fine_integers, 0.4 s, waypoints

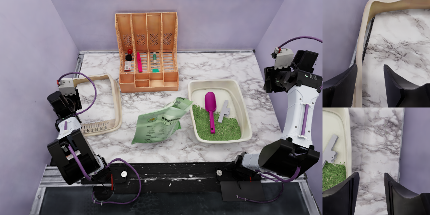R 306 -422 259, 67 -10 -74, 5 -98 19, 41. L 336 476 119, 88 26 -40, 22 -96 -15, 41. Camera -176 61 928, 50 -2 -87, -2 -100 1
30595,-42163,25878,27845,1760,10625,4097,33646,47637,11897,-24403,-1563,-15530,4090

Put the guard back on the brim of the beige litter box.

30594,-42149,25879,27850,1765,10631,4184,32712,50702,8598,-23653,-1182,-15829,4168
